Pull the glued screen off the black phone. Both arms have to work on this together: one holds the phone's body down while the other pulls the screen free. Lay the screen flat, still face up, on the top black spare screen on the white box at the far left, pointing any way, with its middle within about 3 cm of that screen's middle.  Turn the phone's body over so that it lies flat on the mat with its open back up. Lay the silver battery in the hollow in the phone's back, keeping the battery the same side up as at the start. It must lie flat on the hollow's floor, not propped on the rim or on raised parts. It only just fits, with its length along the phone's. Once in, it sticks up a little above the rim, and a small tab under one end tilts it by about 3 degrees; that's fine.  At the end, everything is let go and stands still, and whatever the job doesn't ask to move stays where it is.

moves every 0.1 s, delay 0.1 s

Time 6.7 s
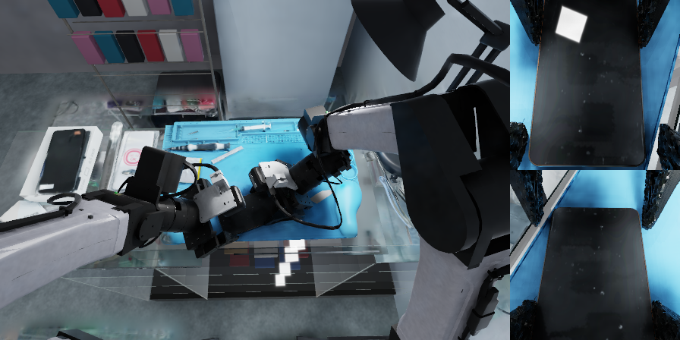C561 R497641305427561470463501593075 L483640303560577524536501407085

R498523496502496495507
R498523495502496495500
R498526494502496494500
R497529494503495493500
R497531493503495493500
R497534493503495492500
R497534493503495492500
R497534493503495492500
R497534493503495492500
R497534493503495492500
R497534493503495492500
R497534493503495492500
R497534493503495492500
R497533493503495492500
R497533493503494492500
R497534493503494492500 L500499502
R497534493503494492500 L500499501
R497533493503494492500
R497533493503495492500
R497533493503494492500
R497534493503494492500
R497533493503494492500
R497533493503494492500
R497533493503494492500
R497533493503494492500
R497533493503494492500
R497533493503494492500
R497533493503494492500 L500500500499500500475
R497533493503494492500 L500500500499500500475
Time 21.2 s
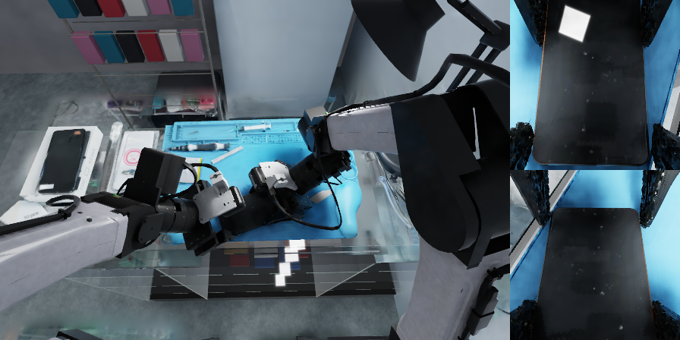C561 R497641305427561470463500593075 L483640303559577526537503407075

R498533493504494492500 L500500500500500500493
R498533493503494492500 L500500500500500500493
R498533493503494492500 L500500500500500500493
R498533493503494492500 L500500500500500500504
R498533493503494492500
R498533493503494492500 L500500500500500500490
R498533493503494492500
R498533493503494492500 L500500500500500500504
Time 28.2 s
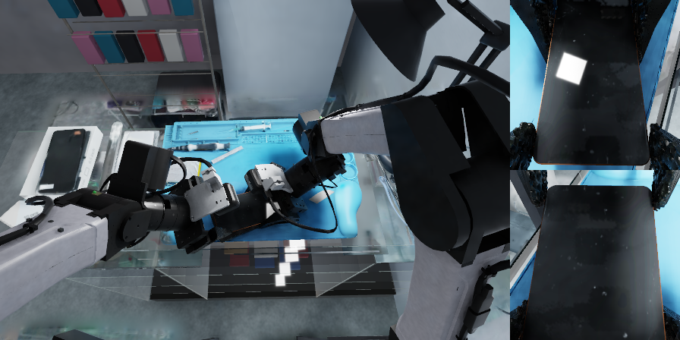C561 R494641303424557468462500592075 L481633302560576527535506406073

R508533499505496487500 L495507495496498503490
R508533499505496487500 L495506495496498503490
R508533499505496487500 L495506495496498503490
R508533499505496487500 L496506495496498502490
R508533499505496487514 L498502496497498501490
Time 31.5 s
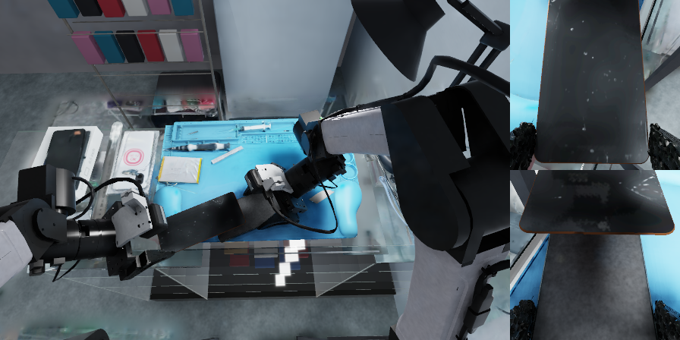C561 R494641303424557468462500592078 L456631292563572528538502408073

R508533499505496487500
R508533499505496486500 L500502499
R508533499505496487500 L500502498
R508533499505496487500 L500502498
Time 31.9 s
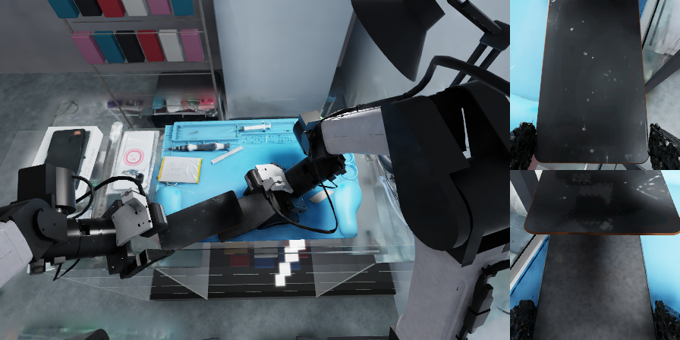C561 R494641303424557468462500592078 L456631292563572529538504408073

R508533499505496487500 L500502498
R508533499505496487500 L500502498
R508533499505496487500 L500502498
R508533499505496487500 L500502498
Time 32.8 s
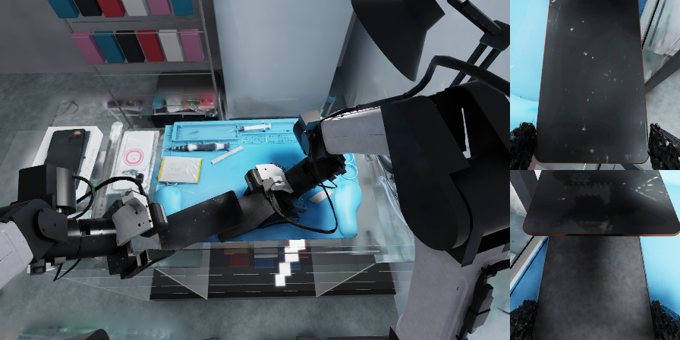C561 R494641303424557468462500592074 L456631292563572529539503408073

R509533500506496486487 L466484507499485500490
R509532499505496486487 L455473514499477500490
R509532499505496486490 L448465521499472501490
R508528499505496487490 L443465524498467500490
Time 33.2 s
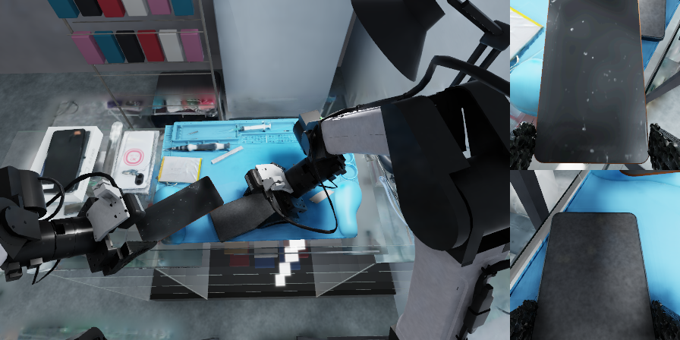C561 R494641303424557468462500592074 L444627296556572541555505417073

R508524499505496489490 L441469524496463499490
R506512499503497491490 L439480524495460498490
R503501499503498494490 L436487527496458499490
R500483497501499496490 L431494532497457500490
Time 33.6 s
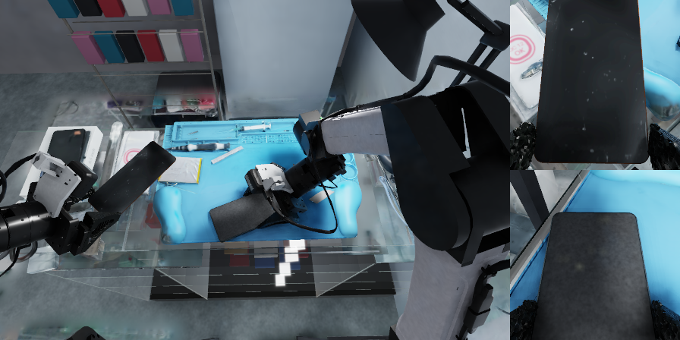C561 R494641303424557468462500592074 L428619302539572557581502442073

R497466496500501498490 L426498536499456502490
R494453494496506497490 L423502538500456503490
R492442495492511497490 L423503537501456505490
R493448499486519496490 L430504533502462506490
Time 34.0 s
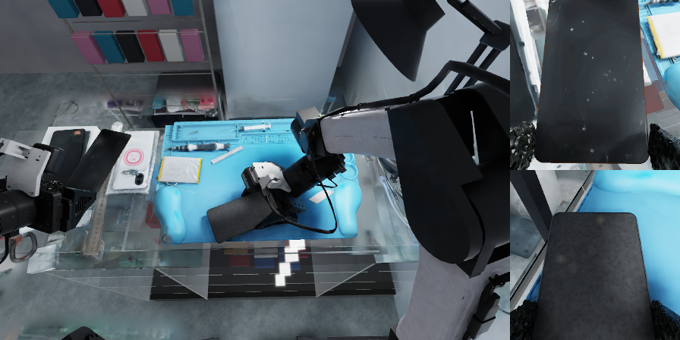C561 R493636302424557468464504593074 L412622309517576563597498477073

R494460501478526495490 L437504530503468507490
R495472502472531495490 L451504524505477507490
R494476505470534496490 L462505519505485507490
R492474510471535498490 L471505515505490507490
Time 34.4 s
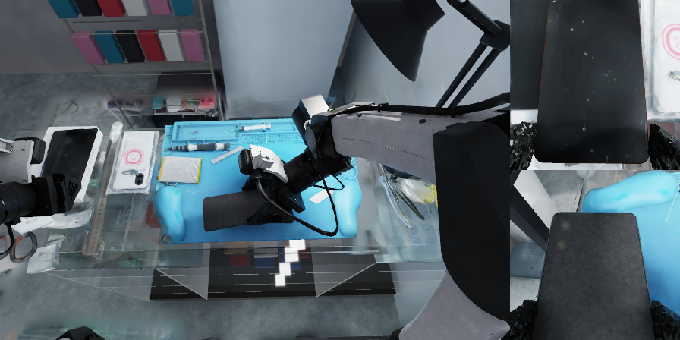C561 R492628301422557474488528595074 L399627314499577564600498504073

R490470513472535500490 L479509510504494506490
R490467515471534503490 L483510506502495505490
R490466514471534505490 L485509505502496505490
R490465513470533506490 L485505506502497505490
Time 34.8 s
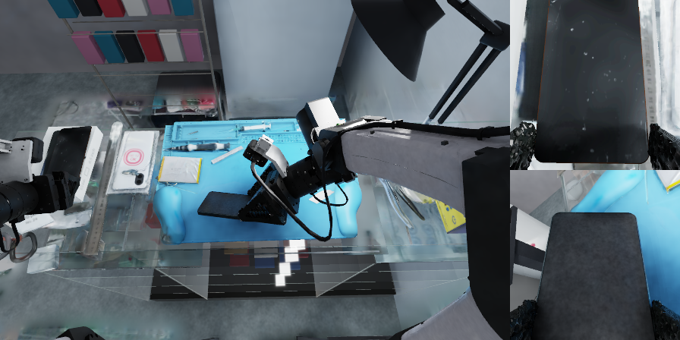C561 R490625302418554483522559578074 L397629316495576565600499508073

R491463512470532507490 L486504505502497505490
R491461513470530509490 L486503504501497505490
R491460512470529510490 L487503504501497504490
R492459510469528511490 L487502504501497504490
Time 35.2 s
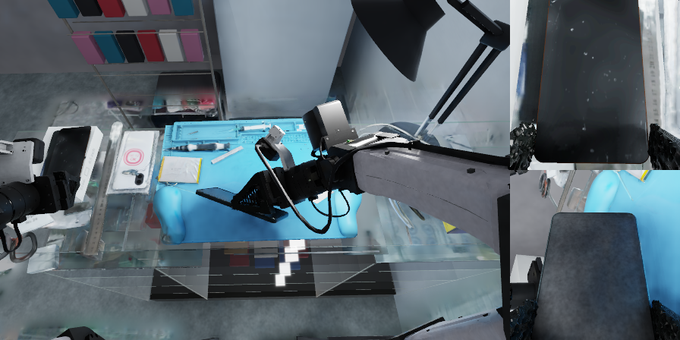C561 R490621303413549492542582540074 L397630316494575566600500509073

R493458508469527512490 L487502503501497504490
R493456507469525514490 L488502503501497504490
R494456506469524515490 L489502502500497503490
R494455505468522516490 L492501501500498502490
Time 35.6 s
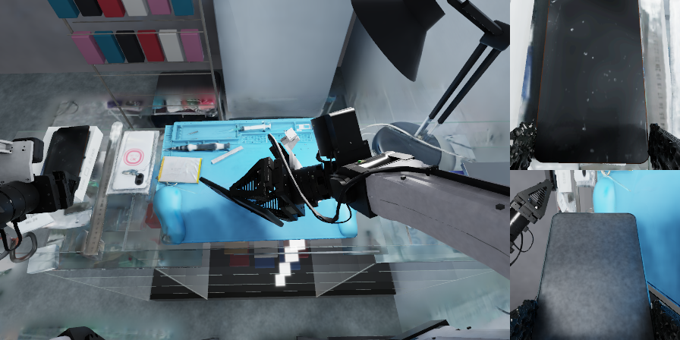C561 R489617302409542499541591492074 L395630317492575566600502510073

R495454503468520516490 L494500500
R495454503471517516490 L496498501
R496455502474515515490 L498498501
R497459503483511513490
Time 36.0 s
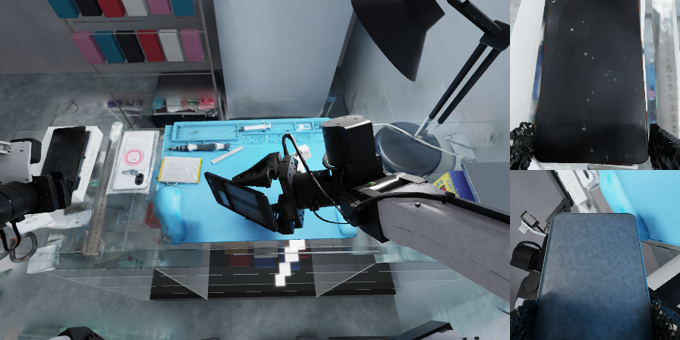C561 R489612301406533505526581448074 L394631317490575566599503511073

R497463503490509511490
R497468505499505509490
R497472505505503507490
R497474506509502506490 L500498501
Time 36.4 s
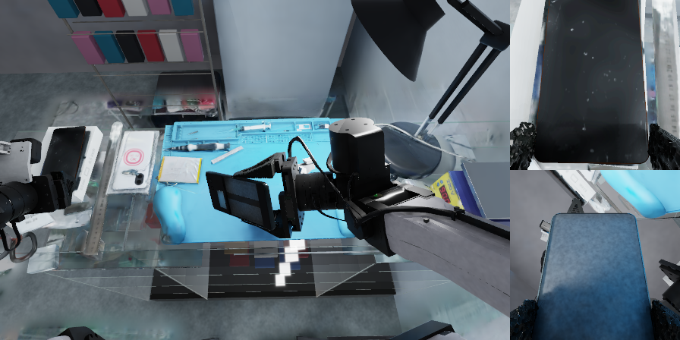C561 R489609300404528507516569430074 L394631317490575566599503511073

R498475506511501505490 L500498501
R498476505512501504490 L500498501
R498476506512500504490
R498478506512500504490
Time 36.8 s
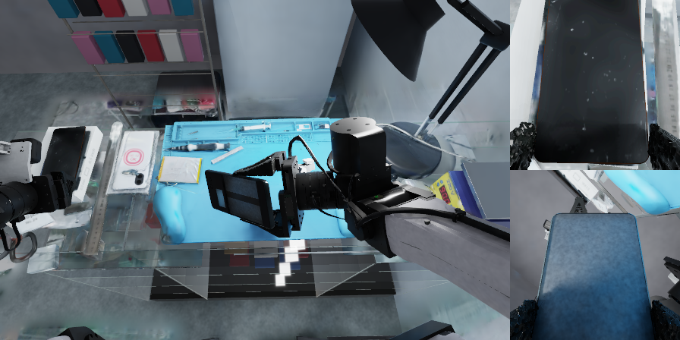C561 R489607300404527507514569429074 L394631317490575566599503511073

R499484506509500503490
R499490505506500502490
R499493504504500501490
R500495503
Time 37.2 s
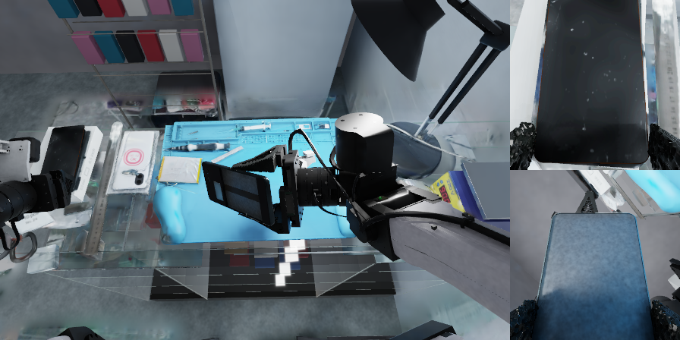C561 R489603301403524509512574434074 L393630317490574566599503511073

R500496502
R500496502
R500497502
hold
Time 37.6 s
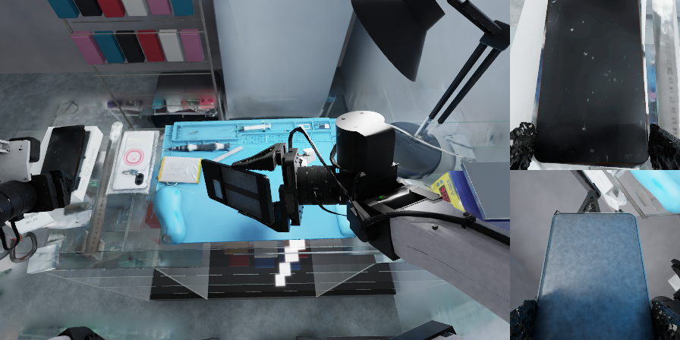C561 R489602301403523509512575435074 L393630317490574566599503511073

hold
hold
hold
hold
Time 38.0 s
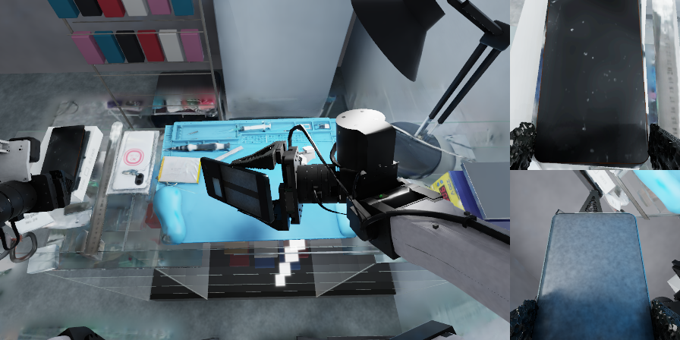C561 R488602302403523510512576436074 L393630317490574566599503511073

hold
hold
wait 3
L500500500500500500515
L500500501500500500515
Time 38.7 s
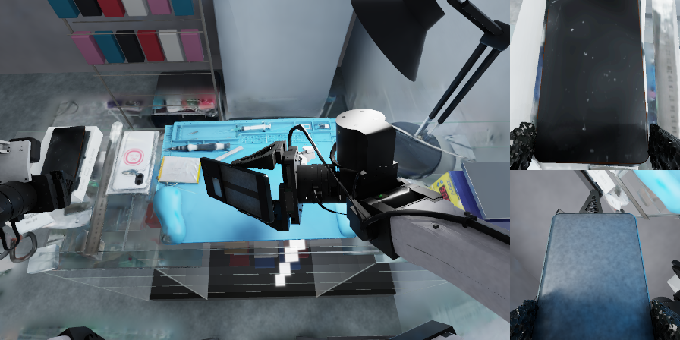C561 R488602302403523509512576436074 L393631317490575566599503511075

L500500500500500500511
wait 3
L501498500
L501494500
L506483498
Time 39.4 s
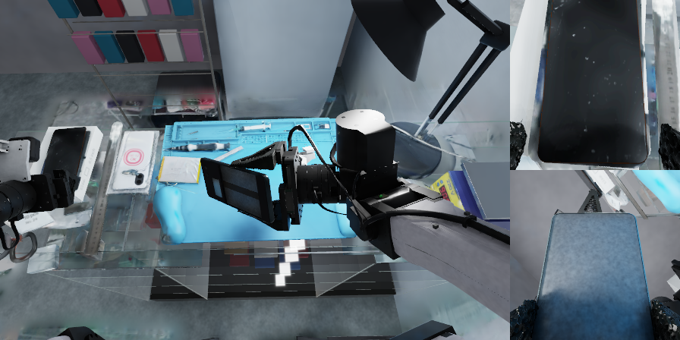C561 R489602302403523509512576436074 L393630317490575566599503511087

L511471498
L523460495503504502500
L532455493505507504500
L544464489507514506500
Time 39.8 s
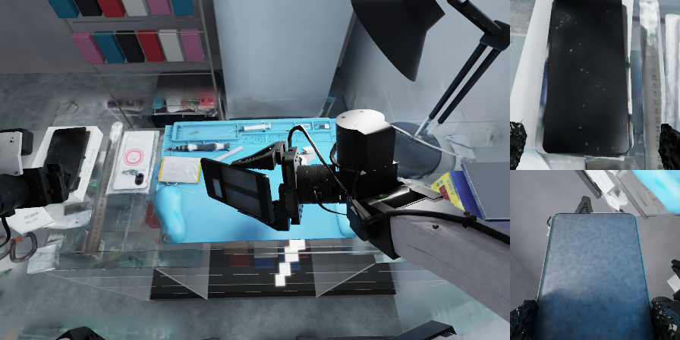C561 R489602302403523509512576436074 L396621317490573568599505510087

L551475486508520507500
L557491483509527508500
L560502481510532510500
L560503483512535512500
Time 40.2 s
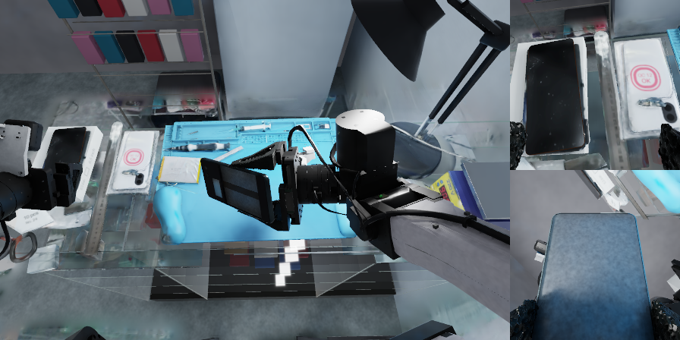C561 R489602302403523509512576436074 L409610314497563578599514493087

L560499486515537514500
L560494489518539515500
L560493489520539515500
L559492489521539516500
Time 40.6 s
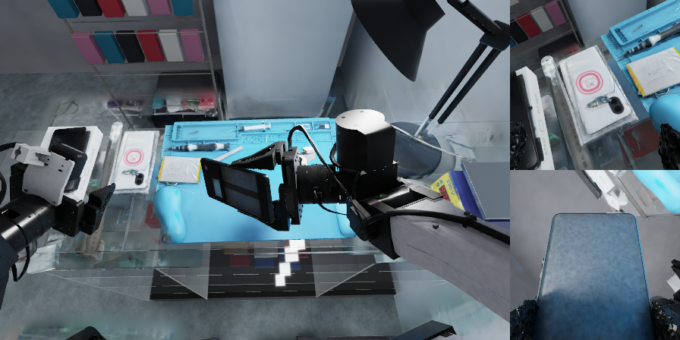C561 R489602302403523509512576436074 L427609310518553583589527463087

L559491489522539516500
L558490489522539516500
L558491488522538516500
L557493486522537515500
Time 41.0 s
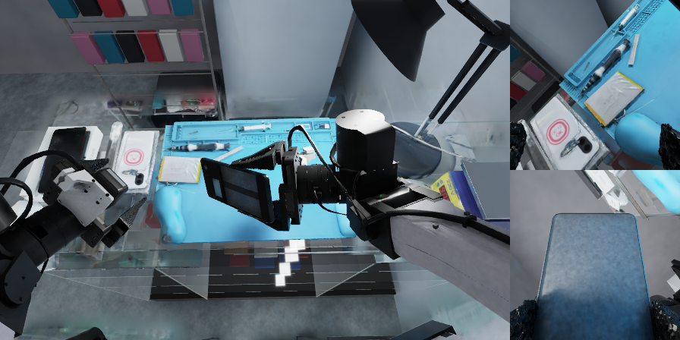C561 R489602302403523509512576436074 L444606307543543580564547440087

L555493485522537515500
L549494486521534514500
L545495487520531513500
L535496490517524510500
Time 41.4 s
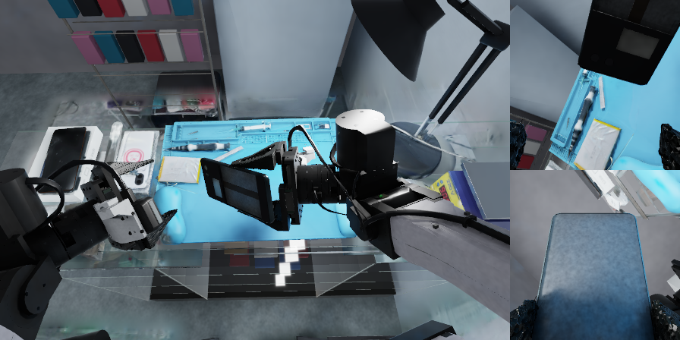C561 R489602302403523509512576436074 L462603303565536567532566432087

L527497493514519508500
L517498497510512505500
L511498498508509504500
L507496500506505502500
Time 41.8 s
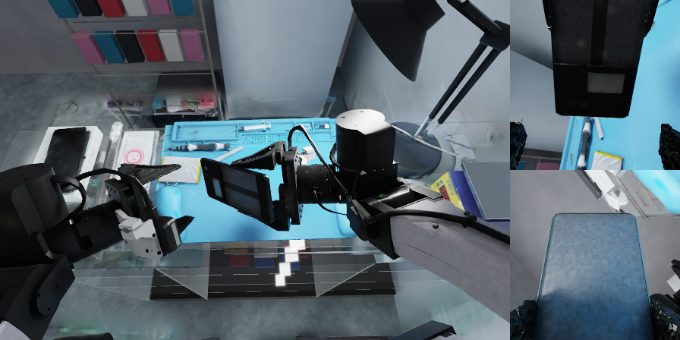C561 R489602302403523509512576436074 L470602301574535558516574435087

L505496500505504501500
L504496500504503500500
L503496501504503500500
L503496501504502500500
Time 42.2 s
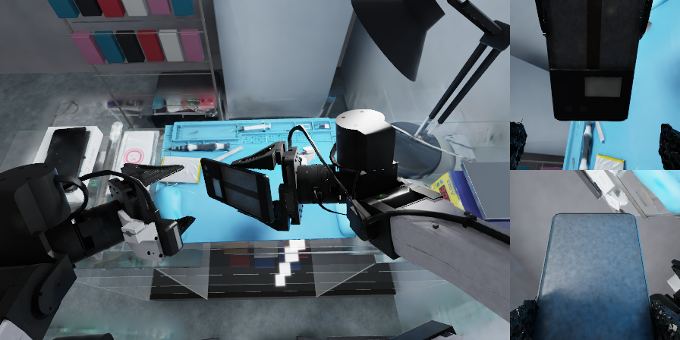C561 R489602302403523509512576436074 L471602300575535557513576437087

L503497501503502500500
L502497500
hold
hold
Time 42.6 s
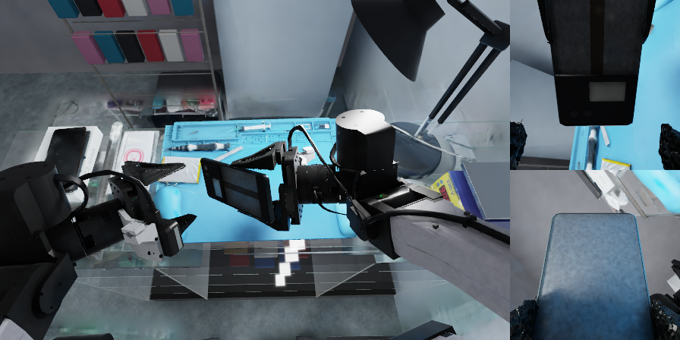C561 R489602302403523509512576436074 L471601301576533556512578439087

hold
hold
L505503503
L510506506499499500500
L517511511498497500500
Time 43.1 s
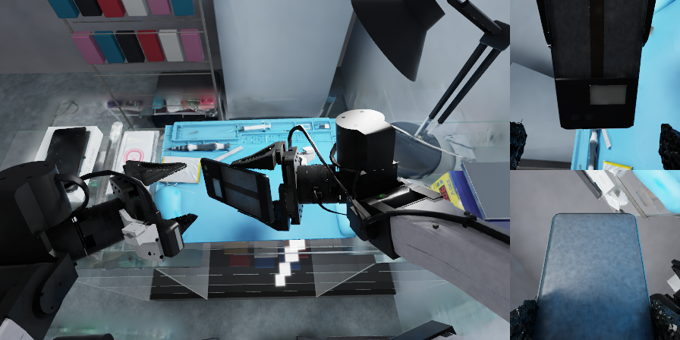C561 R489602302403523509512576436074 L473601300577532555510579439087

L518516517497494500500
L515519519496492501500
L510517521497490501500
L504513519499490501500
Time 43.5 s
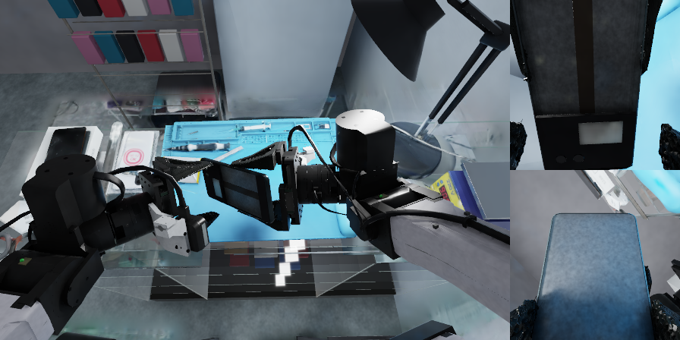C561 R489602302403523509512576436074 L481604303579534551508577437087

L502509516500491500500
L498508511499492500500
L496508507499493500500
L494508504498494500500
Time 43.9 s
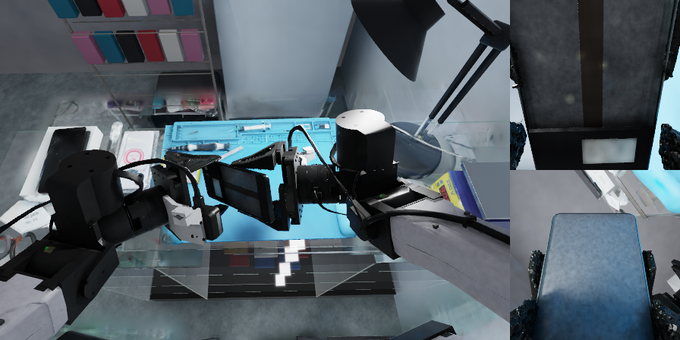C561 R489602302403523509512576436074 L484605307577533554510578438087

L494509503498495500500
L495510502497495501500
L495511502497495501500
L495509501497496501500
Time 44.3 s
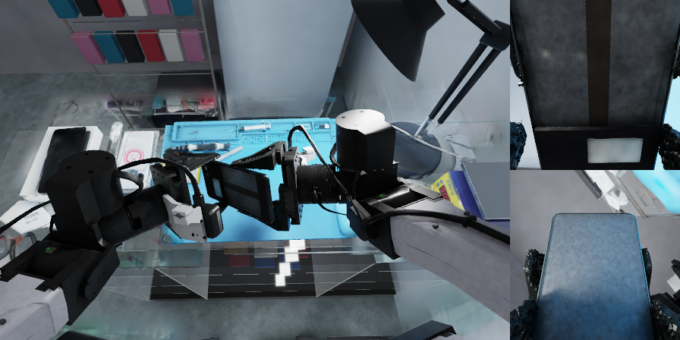C561 R489602302403523509512576436074 L483605307577533555511578439087

L497506501498497500500
L498503501
hold
hold
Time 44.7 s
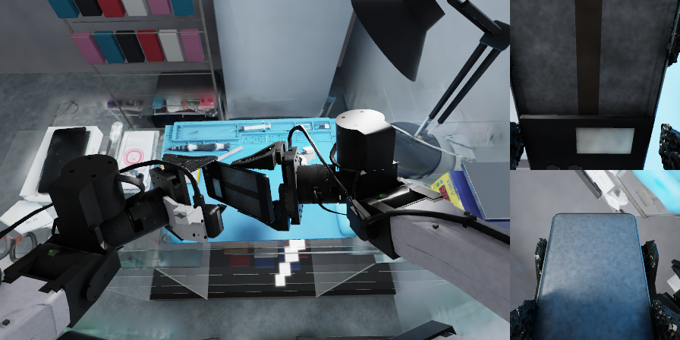C561 R489602302403523509512576436074 L482607308575534557513577437087

hold
hold
L500499500500500500473
L500499500500500500473
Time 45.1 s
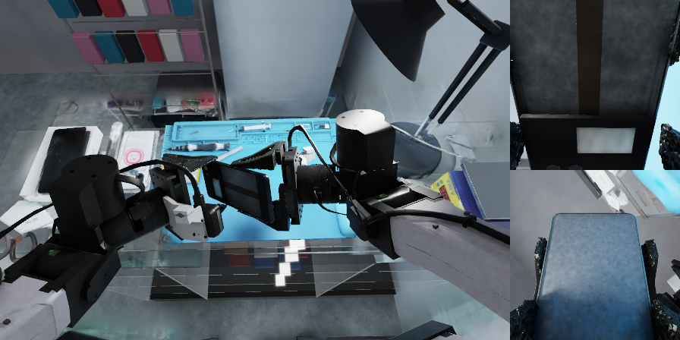C561 R489602301403523509512576436074 L482607308574534557513577437081

L500500499500500500485
L500500499500500500486
L500500499500501500486
L500500499500501500486
hold
L502500498
L501500498
hold
R500500500500501500521
R500500500500501500521 L502500498
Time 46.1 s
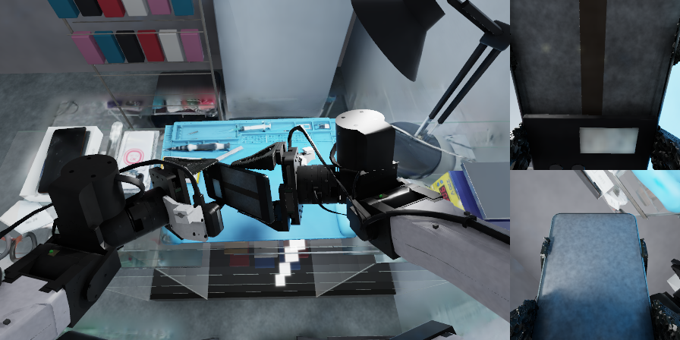C561 R489602301403523509512576436076 L482607308574534558513577438074

R500500500500501500516 L502500498
hold
hold
hold
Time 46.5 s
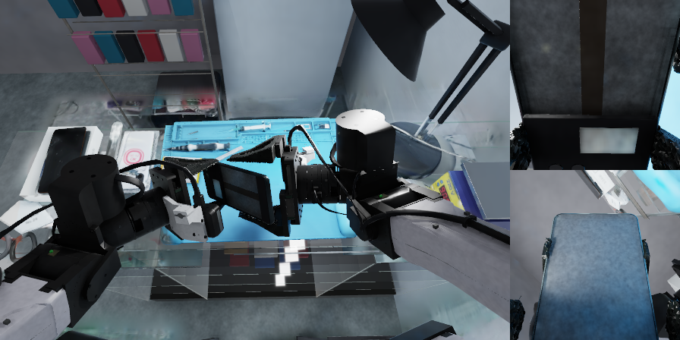C561 R488602302403523509512576436094 L482607308575534557513577438074

R504500500
R507500500
R517497499501501500500
R527494498501502500500
R540487498505506500500
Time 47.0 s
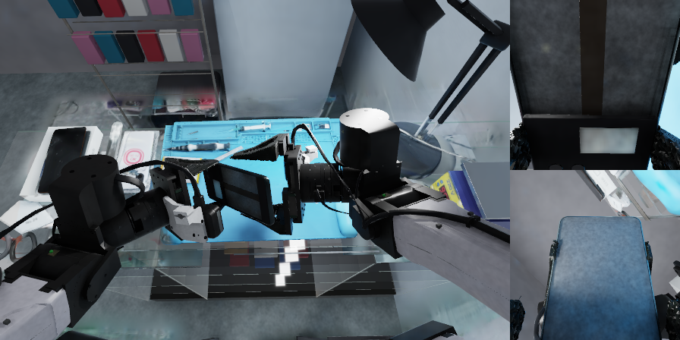C561 R490602302403523511511576436094 L482607307575534557513577437074

R547484496507508500500
R554481496511514499500 L500502501497498502490
R557483496512518499500 L500504501495497504490
R557485494513522498500 L501509502489494510490
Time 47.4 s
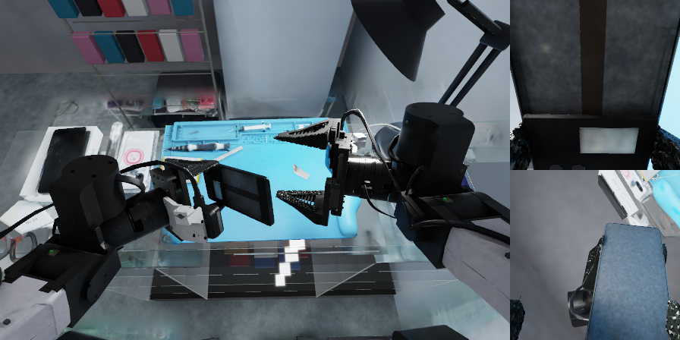C561 R508592306407519531500584446094 L482608307575535556512576436074

R556486493514524498500 L501510505484491515490
R553488491515525496500 L500512509479488521490
R552491490515526495500 L497521510473484525490
R549494488515527493500 L493530507468481528490
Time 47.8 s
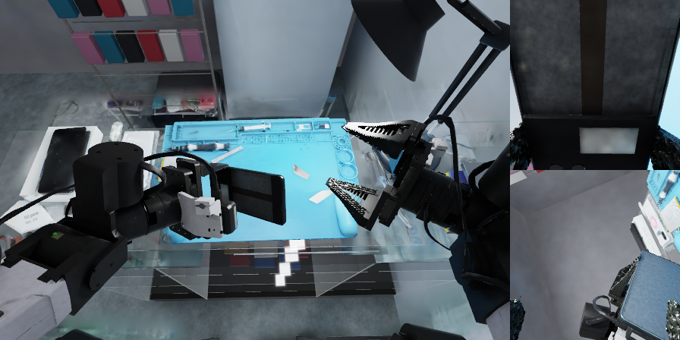C561 R525585306419513557490593464094 L485610307570549552506569428074

R547497487515527492500 L490534503467480530490
R542500487513526492500 L488533501467479531490
R538502489511525492500 L487531499467479532490
R530504491508520493500 L486530497468480532490
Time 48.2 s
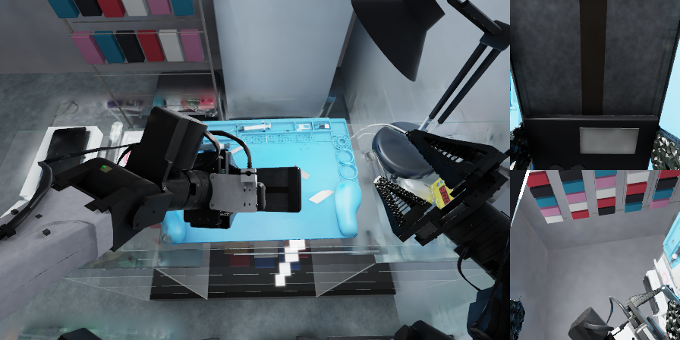C561 R544579301445503584492599491094 L488620310544582537500541409074

R524505493506517494500 L486528495468481532490
R517506496503511497500 L485529492472483529490
R511507498502507498500 L484528490475485526490
R507507500500504499500 L483528488482489521490
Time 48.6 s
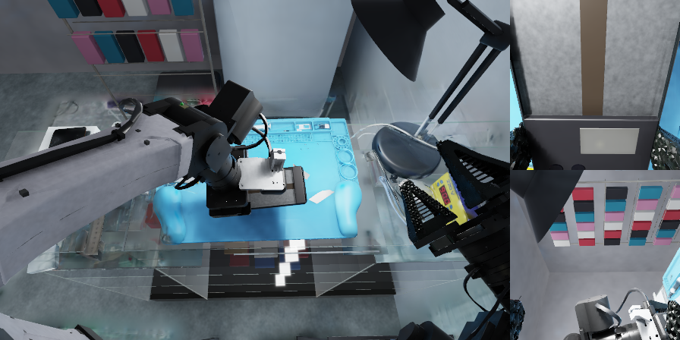C561 R551578298459499591497600500094 L489629312517597515506514401074

R504505500 L484526489487492516490
R503503500 L487523491493495512490
R503503500 L490521495496497509490
R503503500 L492518496498498507490
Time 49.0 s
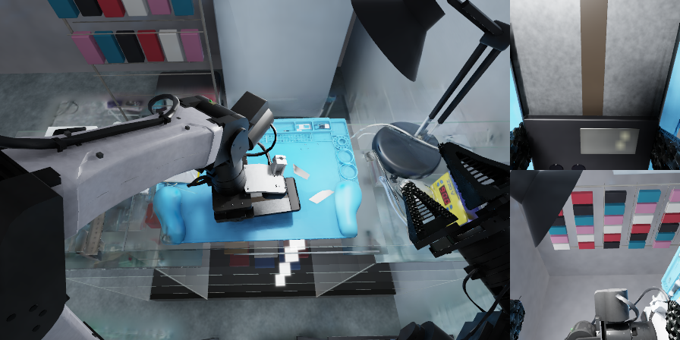C561 R551579298461499592497600500094 L487637310506600504512503401074

R502503500 L493518497498498506490
R502503500 L493517497498498506490
R501502500 L494514498499499506490
L493512497499499506490
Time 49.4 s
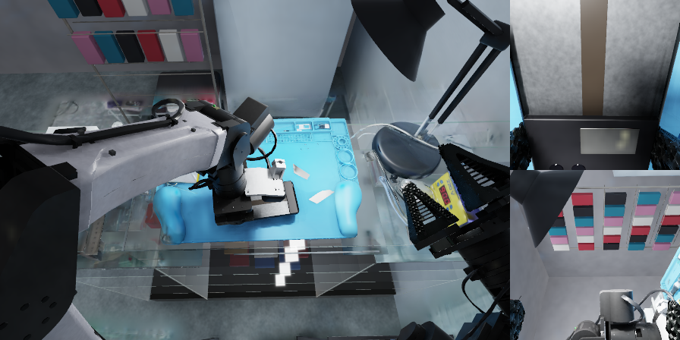C561 R552579298462499592498600500094 L487639309504600502513502401074

L493510497499499506490
L493509497499499506490
L493509497499499506490
L493509497499499506490
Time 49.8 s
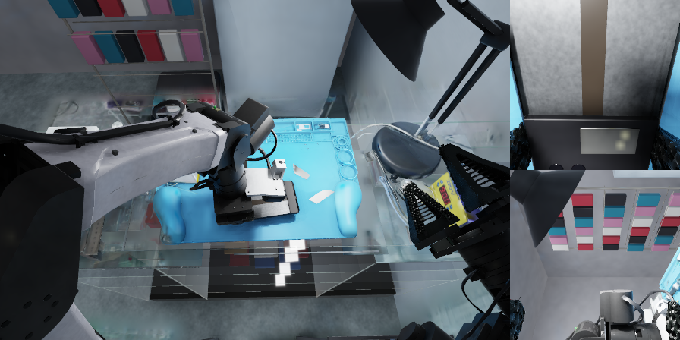C561 R552579298462499592499600501094 L487640310504600503513502401074

L494508497499499505490
L495505498499499503490
L497502499
hold
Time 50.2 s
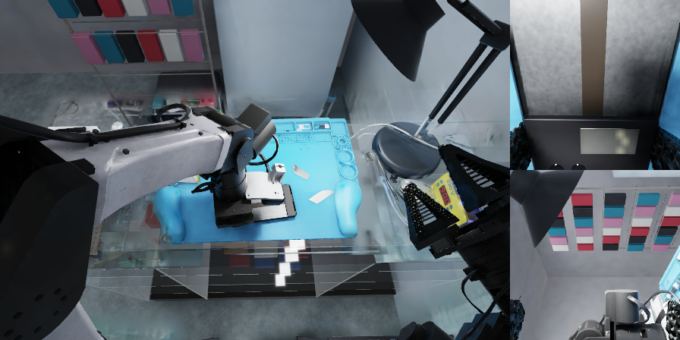C561 R552580298462499592498600500094 L486642309500600502514502401074

hold
hold
L499500499499500500514
L499500499499500500508
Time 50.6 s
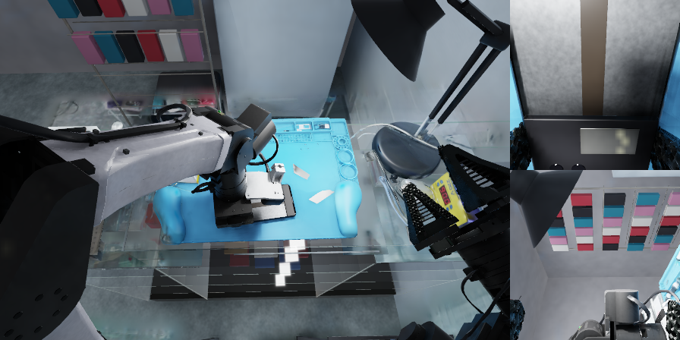C561 R552580298462499592498600500094 L485642309500600502514502401075

L499500499499500500505
hold
hold
hold
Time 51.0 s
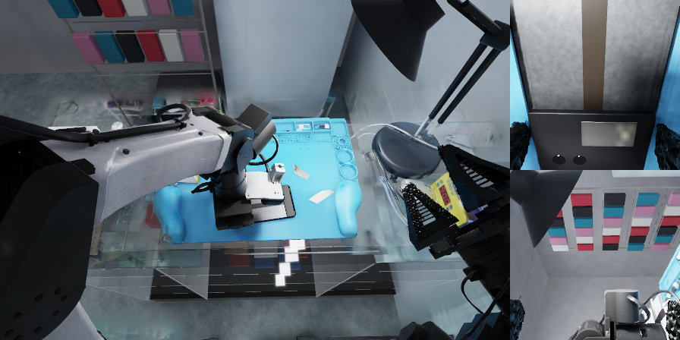C561 R552580298462499592498600500094 L485642309500600502514502401082

hold
L499497499
L499494500
L494484504500502501500
L489475508500503500500
L479467521501507500500
L469462531501509499500
L458468539501512499500
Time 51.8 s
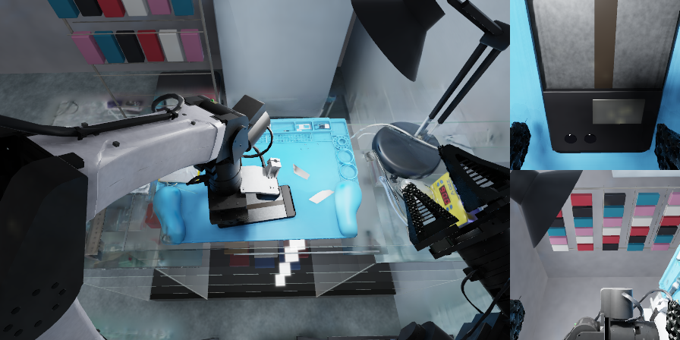C561 R552580298462499592498600500094 L482638312499600501512501401082

L452478540501515500500
L454493534499517500500
L460504528498517501500
L473508519498515501500
